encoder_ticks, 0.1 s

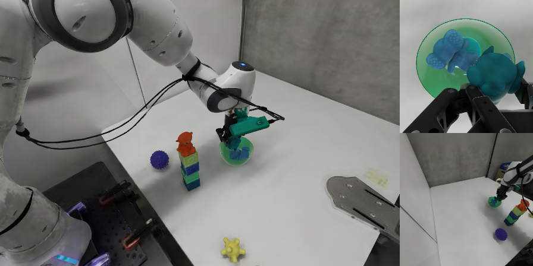R joints 2 41 -7 -105 15 144 -83, 639 -42 136, 1 7 -100, -93 37 2, 44. Camera 180 -409 733, 46 57 -68, 75 -66 -5
2075,2511,1964,854,2216,3691,1109,44

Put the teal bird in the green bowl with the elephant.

2114,2551,1934,910,2189,3672,1177,3
